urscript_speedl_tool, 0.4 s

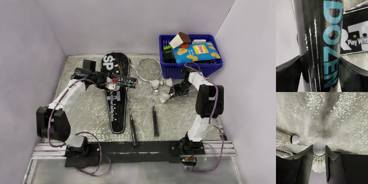R 246 892 517, -20 98 6, 31 13 -94, 22. L -168 759 558, 61 65 45, -16 66 -74, 65. Camera 949, 2 85 52, 100 -2 0

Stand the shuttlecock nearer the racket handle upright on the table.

speedl(in_tool([0.009, 0.030, -0.033, 0.16, 0.97, -0.39]), a=5) # right
rq_move(255) # right
speedl(in_tool([0.000, 0.000, 0.000, 0.00, 0.00, 0.00]), a=5) # left
rq_move(181) # left
